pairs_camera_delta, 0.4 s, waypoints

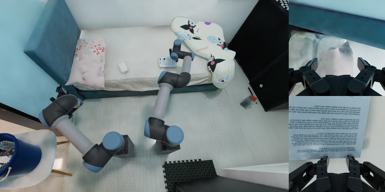R 379 -433 1562, 18 33 93, -3 -94 34, 37. L -802 -74 1328, -13 -73 67, -31 -61 -73, 85. Camera 1231, -1 -46 -89

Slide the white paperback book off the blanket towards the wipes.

R: position x=-25 y=+5 z=+9 rotation rx=-1.4 ry=+1.0 rz=-2.3 grip=+2 | L: position x=+0 y=+0 z=+1 rotation rx=-0.1 ry=-0.1 rz=-0.5 grip=+1
